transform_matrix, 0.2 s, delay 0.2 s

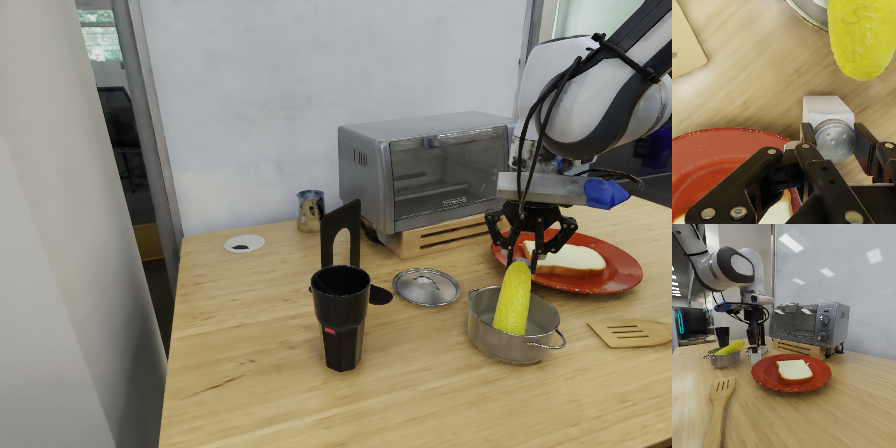R 520 -101 63, 0 0 -100, 91 42 0, 33. Camera 308 528 407, 66 -63 -41, -70 -72 -3
matrix: -0.422 0.906 -0.001 0.520 0.906 0.422 0.003 -0.101 0.003 0.000 -1.000 0.063; gripper: 0.033

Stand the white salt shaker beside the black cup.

matrix: -0.422 0.907 -0.001 0.519 0.907 0.422 0.003 -0.096 0.003 0.000 -1.000 0.108; gripper: 0.000
